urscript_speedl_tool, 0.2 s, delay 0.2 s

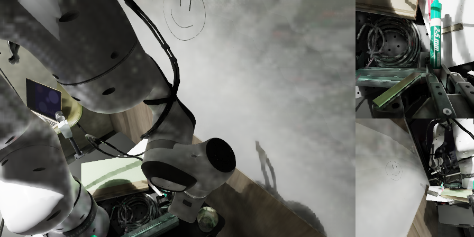R -20 658 309, -30 94 18, 87 19 45, 17. Camera 757, 0 70 72, 100 0 0

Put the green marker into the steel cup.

speedl(in_tool([-0.040, 0.078, -0.088, -0.02, -0.68, 0.13]), a=5)
rq_move(255)
